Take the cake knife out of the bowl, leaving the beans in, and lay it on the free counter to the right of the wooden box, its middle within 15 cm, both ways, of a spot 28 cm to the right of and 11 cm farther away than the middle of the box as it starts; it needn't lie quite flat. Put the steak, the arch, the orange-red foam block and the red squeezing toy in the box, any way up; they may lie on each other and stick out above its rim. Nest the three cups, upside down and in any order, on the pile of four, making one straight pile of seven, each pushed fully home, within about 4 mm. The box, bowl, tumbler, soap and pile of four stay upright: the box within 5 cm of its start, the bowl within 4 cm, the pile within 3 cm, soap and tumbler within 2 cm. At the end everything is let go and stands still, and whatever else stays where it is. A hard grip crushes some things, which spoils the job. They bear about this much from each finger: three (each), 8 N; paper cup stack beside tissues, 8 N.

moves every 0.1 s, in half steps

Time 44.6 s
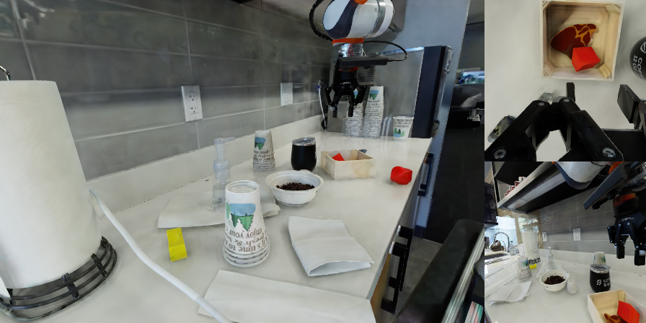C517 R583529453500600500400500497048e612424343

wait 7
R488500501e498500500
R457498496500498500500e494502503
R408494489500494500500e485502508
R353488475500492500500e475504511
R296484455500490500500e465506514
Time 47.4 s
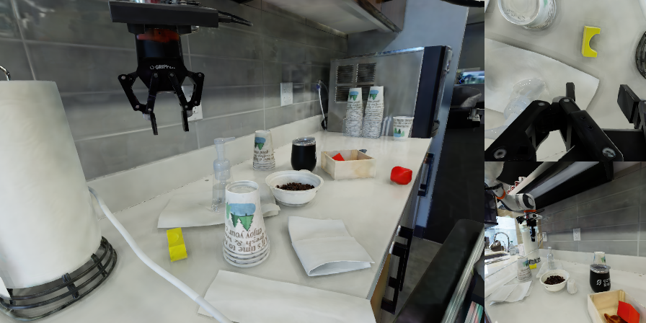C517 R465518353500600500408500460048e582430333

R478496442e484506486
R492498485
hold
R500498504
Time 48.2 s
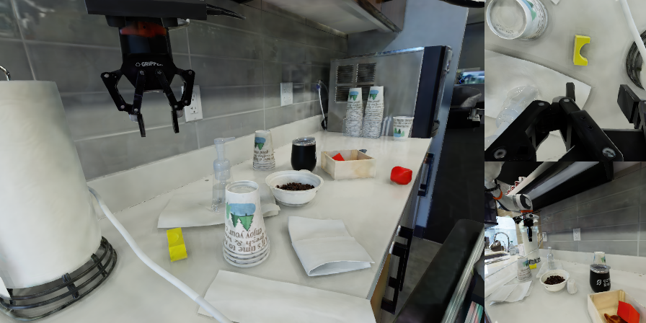C517 R463518349500600500408500462048e580431332

R500500496
hold
hold
hold
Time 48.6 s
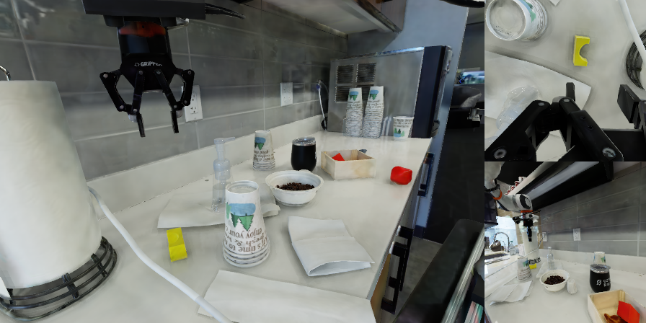C517 R463518348501600500407501462048e580431332

R496524500e496502500
R492580499e478512504
R488650499e458522506
R492708499e444532508
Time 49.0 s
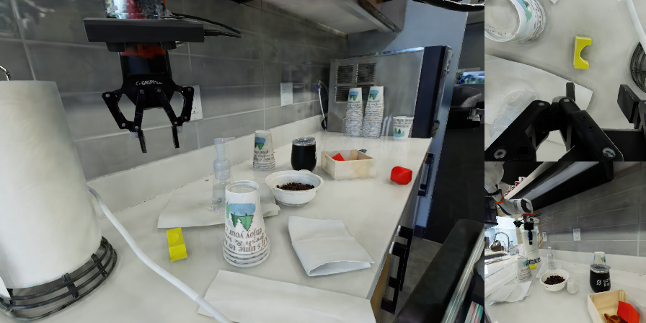C517 R462528349502600500407502462048e576433332

R502724498e443536508
R512682497e456528506
R512606497e480514504
R508538497501498508500
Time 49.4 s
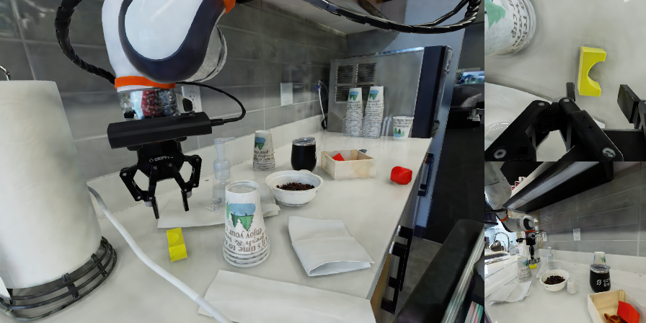C517 R462556348504600500408503462048e568439334

R504498498501498508500
R504486498501498508500
R506486497501498506500
R506488497501498506500
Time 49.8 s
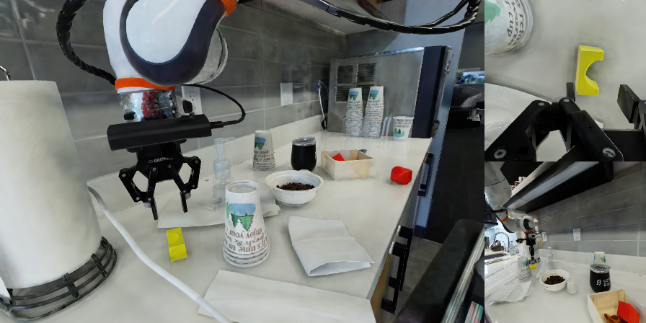C517 R462556349502600500407502462048e568438334

R510492497
R510496497
R510500497
R506500497
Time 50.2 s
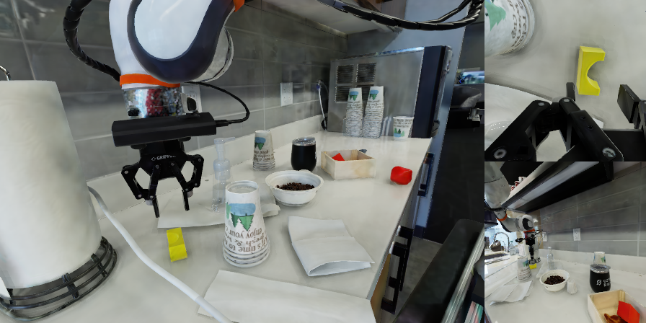C517 R463555348500600500407501462048e569437333

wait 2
R496502500
R496502502
R496502502
R496502502
R496502502
R496502502
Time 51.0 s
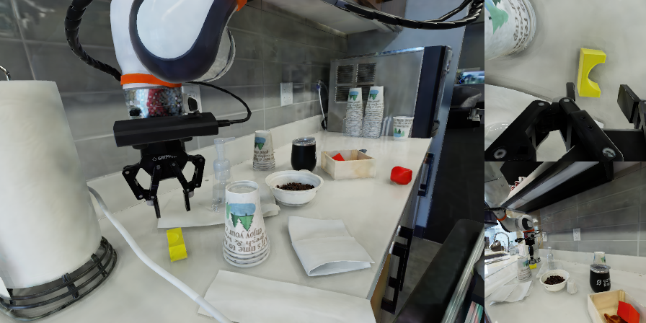C517 R463555348500600500408500461048e570437333

R496502502
R498522504500502500500
R501544506500504500500
R503566506
R504578504500506500500
R504578502
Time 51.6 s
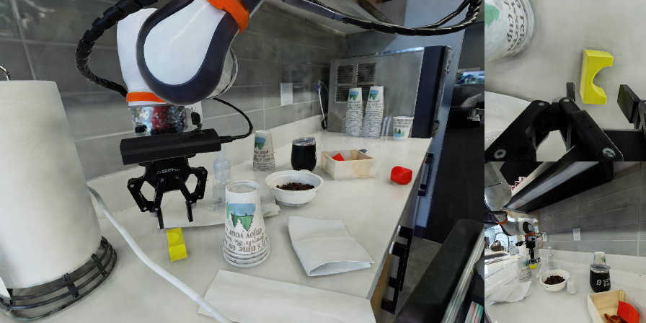C517 R464563349500600500408500462048e567439334

R502572500
R500556500
R498544500
R498528500500506500460
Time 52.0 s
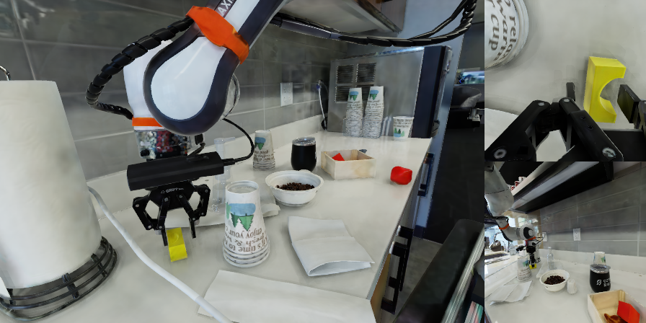C517 R464571349500600500408500462047e564442334

R498516500500506500460
R498508500500506500460
R498504500500506500464
R498504500500506500474
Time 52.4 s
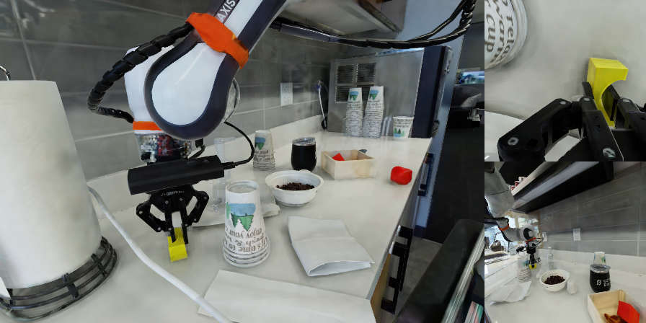C517 R464572349500600500407500462016e563442334

R500504500500504500483
R500486500500504500486
R500468500500502500486
R500432500500502500486
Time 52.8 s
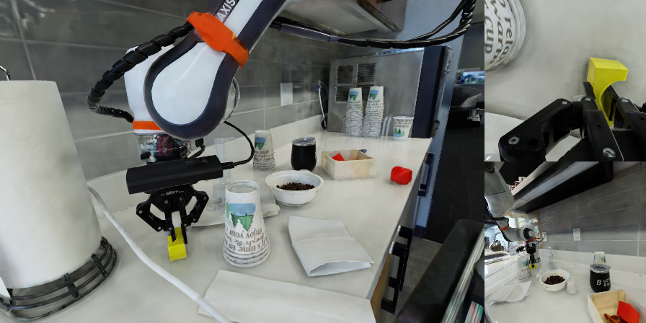C517 R463571349500600500407500464015e564442334

R500398498
R506360497
R512336497
R514324497
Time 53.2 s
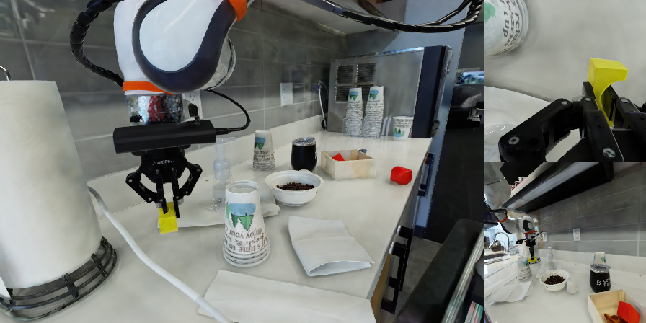C517 R462554349498600501407498464015e570437334

R516324496
R515340527
R514358555
R509382592497498494490
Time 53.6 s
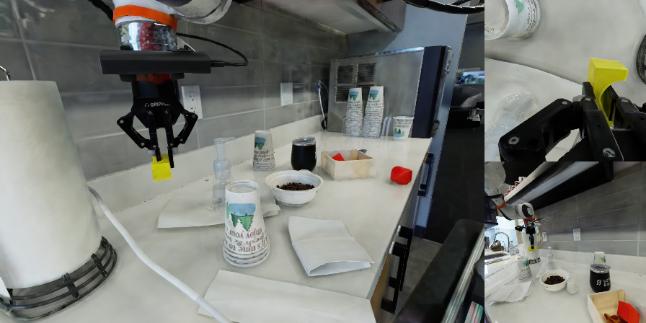C517 R462533351498600501406498465015e577432333

R508398618497496494490
R503406628497494494490
R499410627497494494490
R494436583495494494490
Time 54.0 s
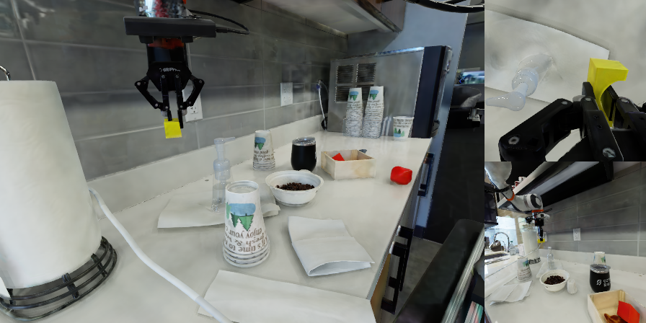C517 R463516373498600502406499467015e579432337

R492464539495492494490
R490488503495492494490
R493498487495492494490
R497498486496492496490
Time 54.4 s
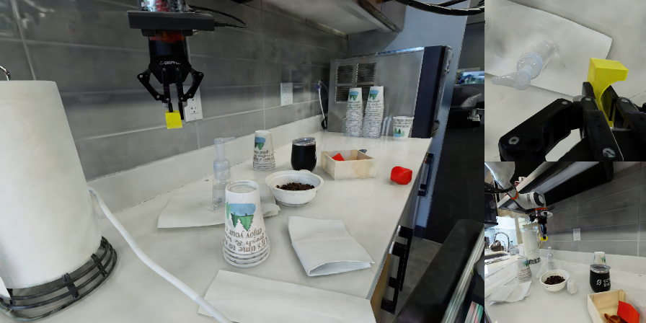C517 R463514378499600502406500466015e577433339

R499494486496494496490
R499492490496494496490
R499494494
hold
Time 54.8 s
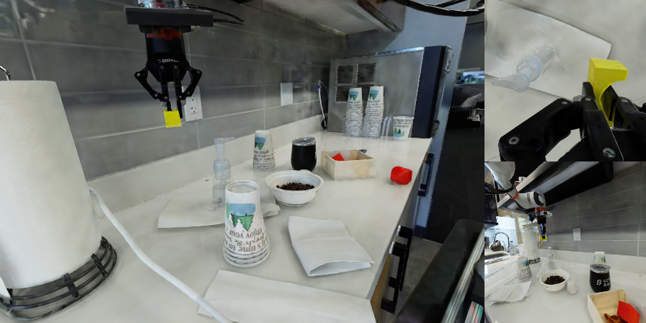C517 R462513376501600501407501464015e576434339

hold
hold
hold
hold
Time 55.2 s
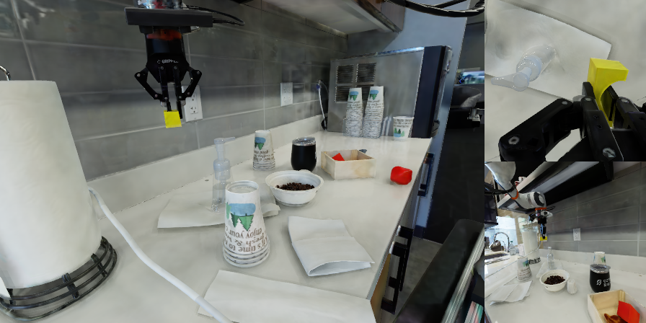C517 R462514376501600500407501464015e576434339

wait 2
R507500511500506502490e506496503
R529506545500520502490e517492510
R564514596498542502490e534486521
R610524648498566502490e557476528
R660534687498588502490e582468532
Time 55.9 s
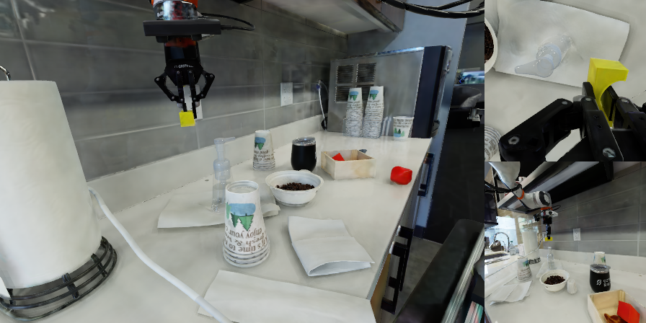C517 R471516392502600499402502483015e578433342

R706540702500608504490e603460526
R661528634501582506490e589464509
R687530619503590506490e598462496
R716538608505604506490e607460481
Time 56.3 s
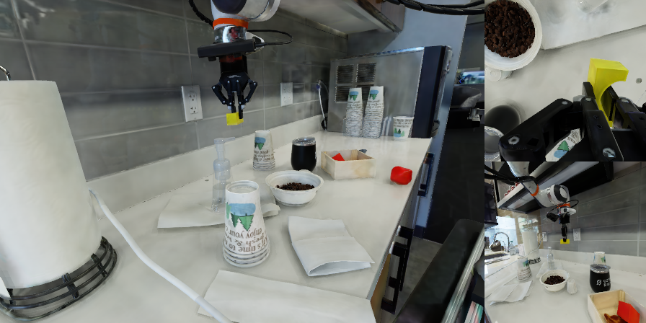C517 R498521421502600497404503529015e588430348

R767550615504622504490e618458472
R711538575504592504490e595466468
R723540556506594503490e592468454
R724542531508602501490e586472441
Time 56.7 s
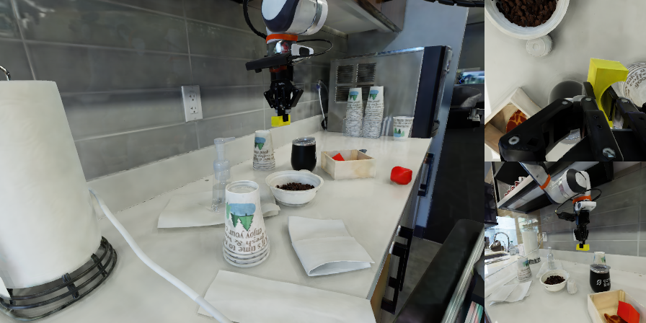C517 R534528439501600496432503573015e601426347

R745550517508612501490e583474429
R750552503508610499490e577476424
R726546485508598499490e564480421
R672536470510578499490e547484425
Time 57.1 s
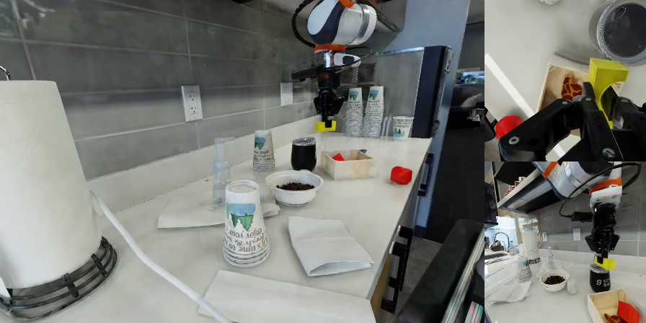C517 R571535443499600496478504598014e610424342

R607524465510554497490e529488435
R549512469510532497490e517492448
R516504476510516497490
R502502482510508497490
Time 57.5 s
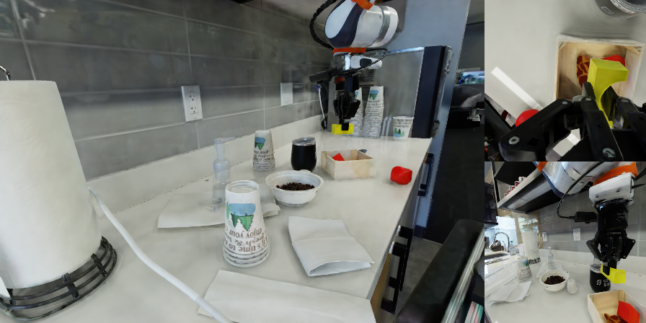C517 R580537441499600496494504600014e613423338

R503502488508506497490
R505502489508506497490
R507502491508506497490
R507502489506504497490
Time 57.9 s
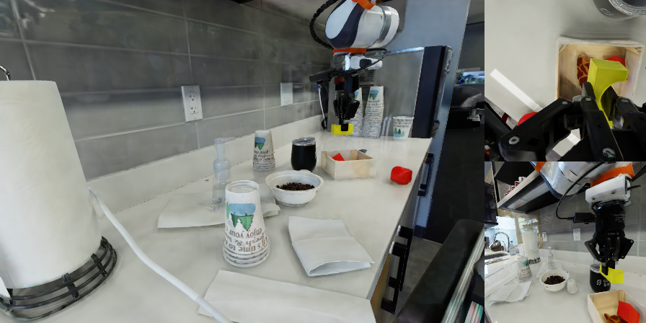C517 R580537440499600498497502600014e613423336

R507500491
R506498495
hold
hold
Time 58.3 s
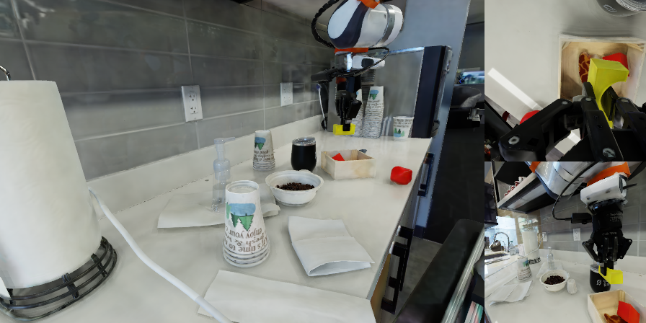C517 R580537439500600500497500600014e613423334

R500502504
R498502504
R498502504
R498502504
R498502504
R498502504
R498502504
R498502504
R498524504
R498546504
R498566502
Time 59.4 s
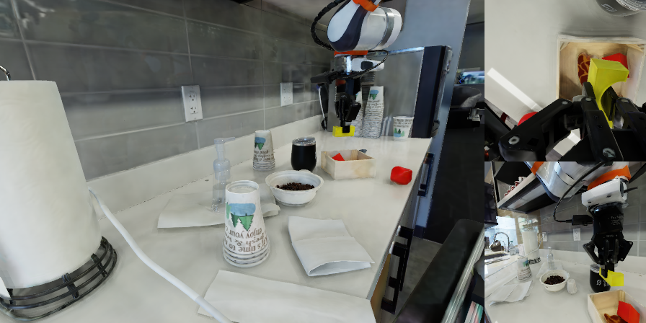C517 R580540439500600500497500600014e613423336

R500580500
R500582498
R500580496
R500578496
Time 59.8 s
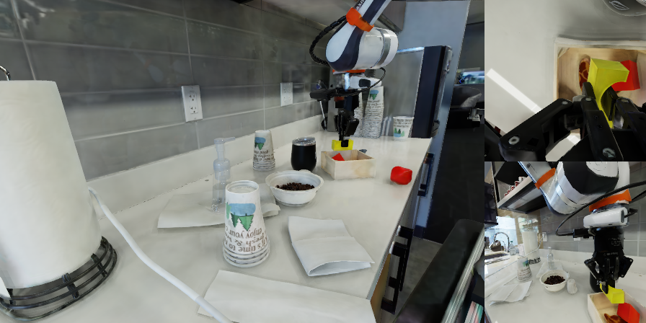C517 R580552440500600500497500600014e611424343

R500576496
R500572496
R500570496
R500558496
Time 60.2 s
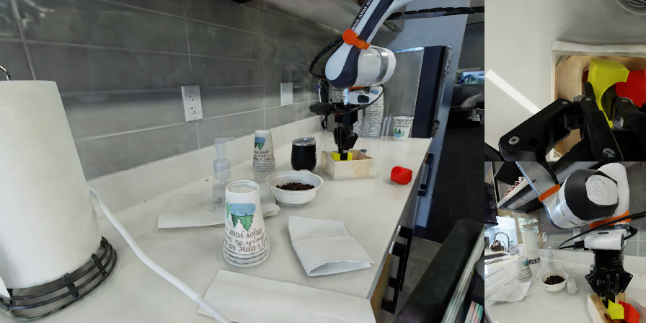C517 R580563439500600499498501600014e609426350

R500546496
R500526496
R500512496
R500504496502498500514
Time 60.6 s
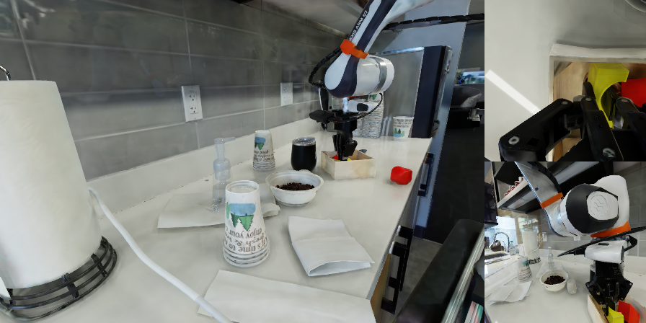C517 R580567440500600499498501600014e608427353

R500500496502498500511
R500500496502498500511
R499500494
R501468494
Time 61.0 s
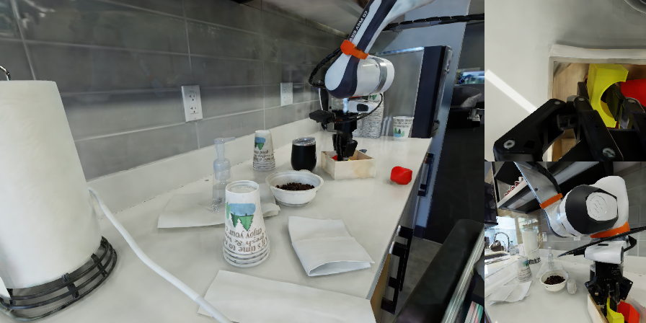C517 R580568440500600500497500600025e608427353

R502436496
R502406496500500500540
R501386492498500500540
R501408492498500500540
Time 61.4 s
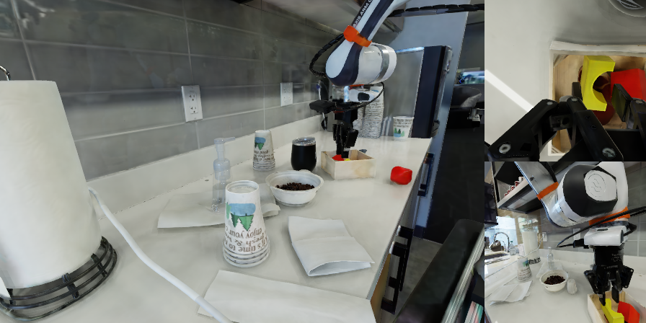C517 R580558440500600502497498600041e609425347

R503438492496500500540
R503470490496500498537
R503488490494500499528
R501494492494500499519
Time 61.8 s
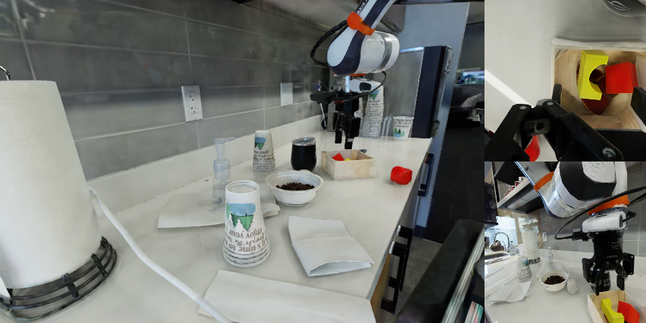C517 R580553440500600502497498600077e611424342

R501494492494500499510
R500494496
R500492500
R498494502
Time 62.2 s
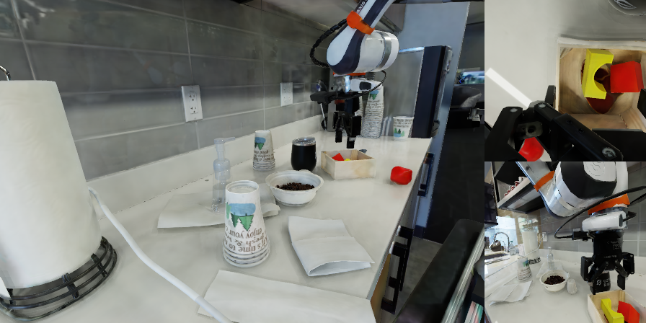C517 R581552439500600500497500600083e611424342

R498496502
hold
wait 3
R525500489500506500500e507498485
R585500463500518500500e521492452
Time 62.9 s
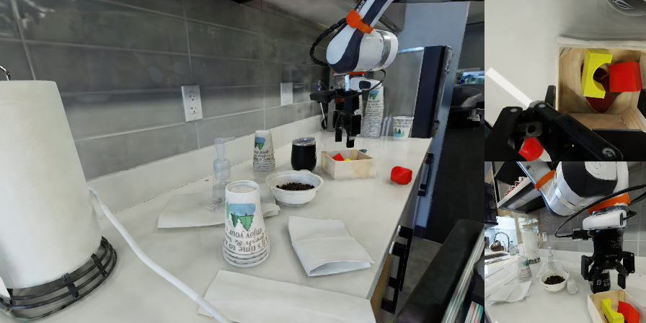C517 R581552439501600499498501600083e611424341

R655504424500534500500e535488406
R705510380502548502500e538488361
R704512354504550502500e530494338
R651510366506540501500e515498350
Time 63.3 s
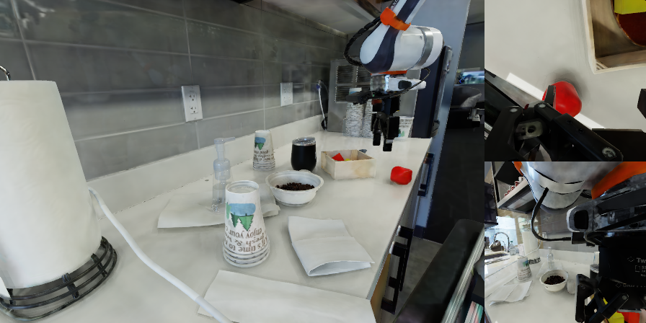C517 R609554425500600496520504598083e616422330

R581506409510522501500e505502389
R531502453510508501500
R508502481510502499500
R504504496508500499500
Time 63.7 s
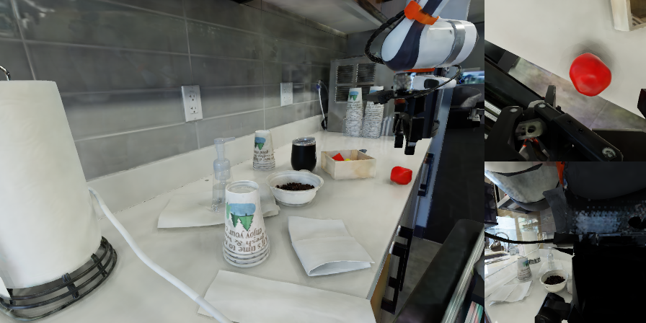C517 R615554417500600497526503596083e616423319

R504506502508500499500
R504506502506500499500
R504506500
R504502500
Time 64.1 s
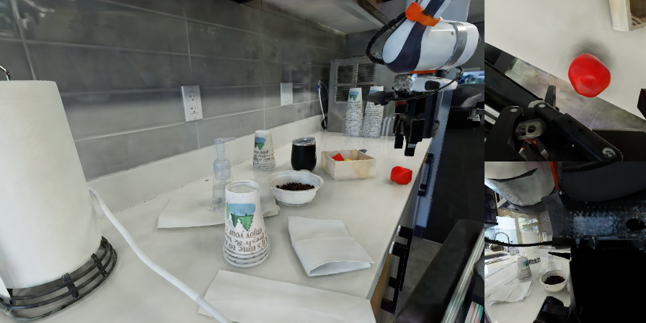C517 R615555417500600499527501596083e616423319

hold
hold
hold
hold
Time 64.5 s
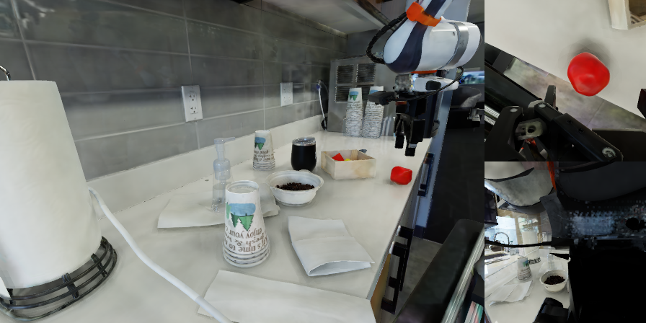C517 R616554417500600500527500596083e616423318

hold
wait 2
R504522500500504500500
R506544499500510500500
R504564500500508500500
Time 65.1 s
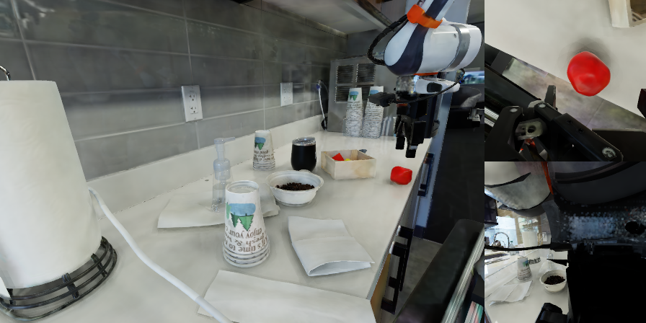C517 R616556416500600501527499596083e616423319

R500578502498508500500
R496580504496506500500
R497576506496506500500
R497564506496506500500
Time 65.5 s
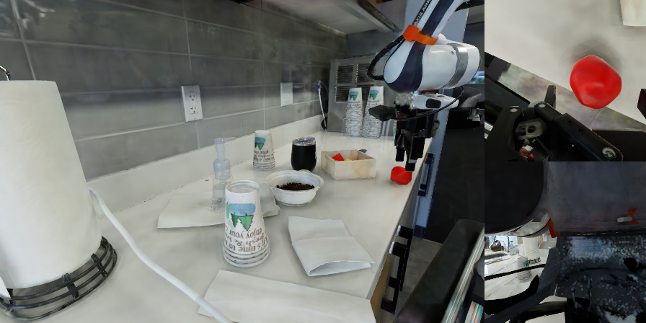C517 R617566416500600501528499596083e616422328

R497554506498506500500
R497538506498506500460
R497526506498506500460
R497516506498506500460
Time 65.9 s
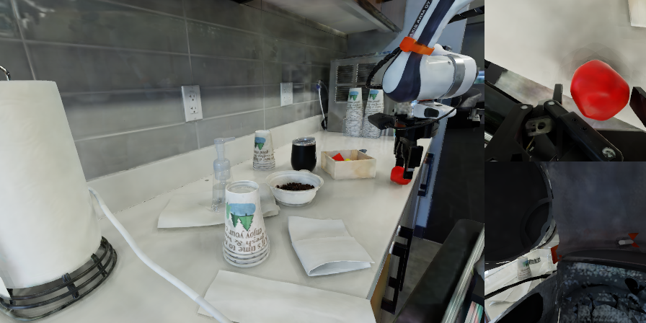C517 R617571416500600500528500596071e616423334

R495510507498506500460
R495508507498506500460
R495508507498506500460
R497494506498506500460
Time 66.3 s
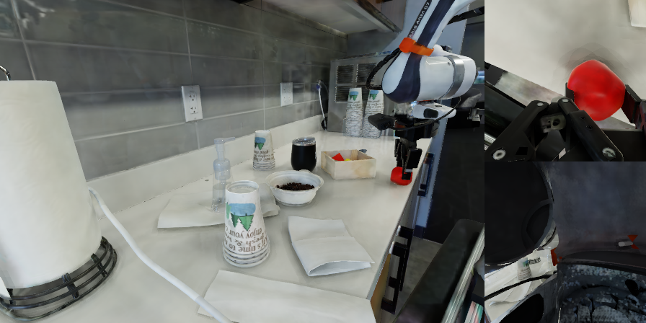C517 R617571416500600500529500596050e616423334

R497478506500504500460
R497450506500502500460
R498426502
R491394509
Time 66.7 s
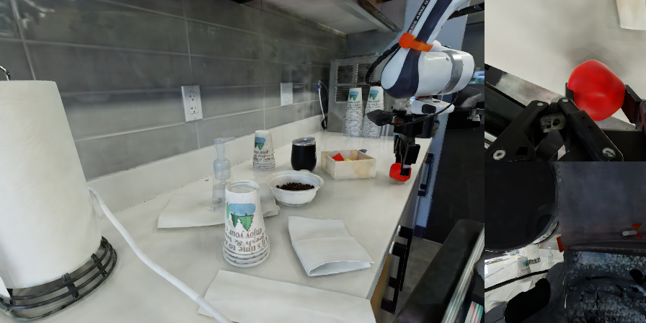C517 R616567418500600500530499595050e616422331

R484372516
R462372540
R446382562
R451420547
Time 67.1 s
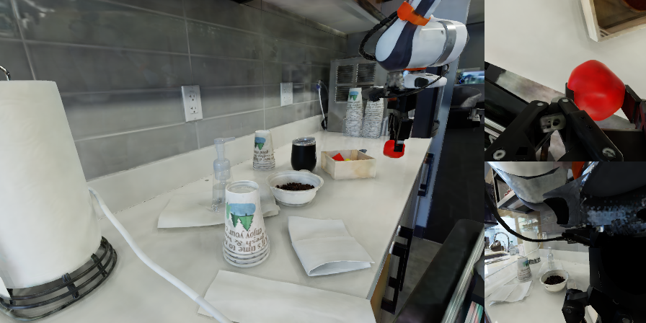C517 R613552424501600502530497595050e615422322

R464456526494500503490
R482484504492500503490
R491496495492502503490
R491498495494502503490
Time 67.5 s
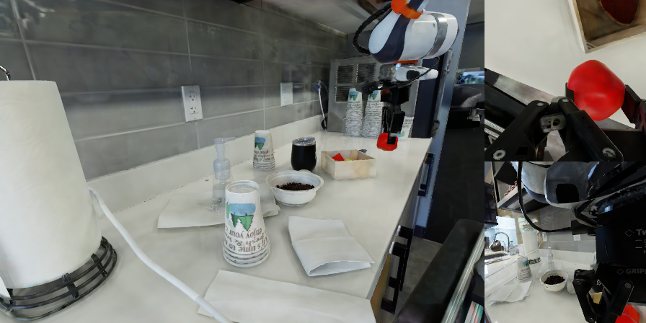C517 R610547427501600502530498595050e615422322

R491496495494502503490
R494494497
R496494498
hold
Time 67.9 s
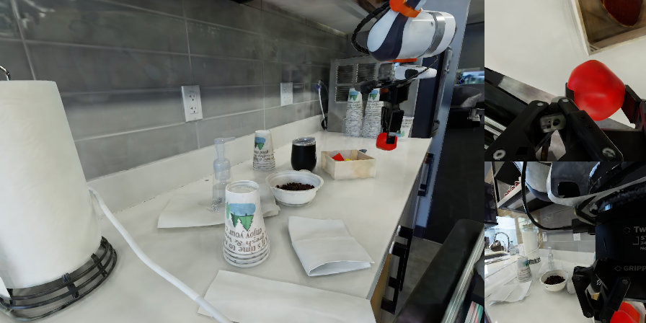C517 R609546427501600500531500595050e615422323

hold
hold
hold
hold
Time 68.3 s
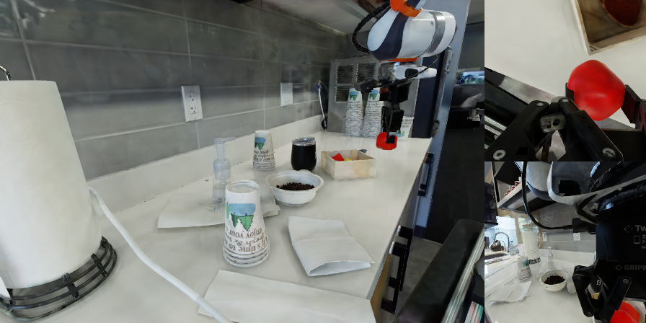C517 R609546427500600500531500595050e615422323

hold
hold
R486506520500484500490
R474508539500470500490
R466512558500458500490
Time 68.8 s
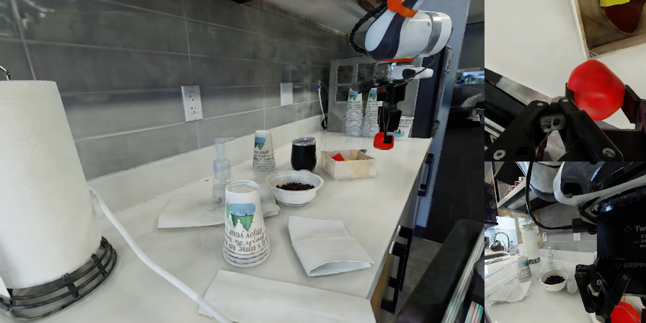C517 R607546429500600500525500597050e615422325

R463516570500452500490
R464520576500448500490
R464522580502446500490
R462522580502446500490
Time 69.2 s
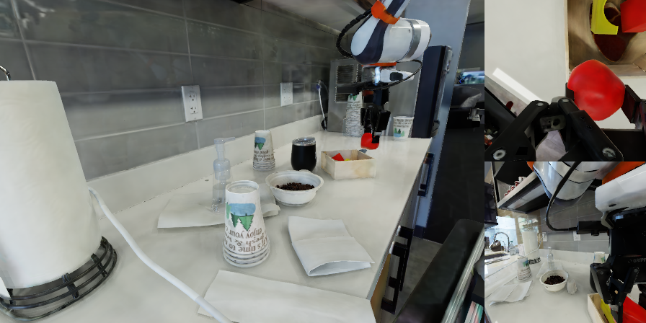C517 R600548437500600499501501600050e614423336

R462522582502446500490
R469524572504454500490
R478526559504462500490
R488526541504474500490
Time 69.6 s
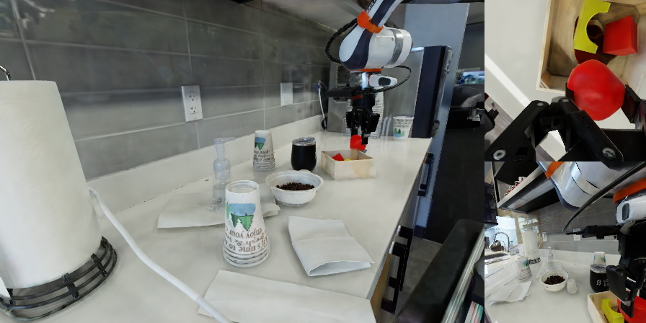C517 R595551446499600498482502598050e613424345

R495524527504484500490
R500522518506488499490
R501520514506490499490
R501530512506492499490
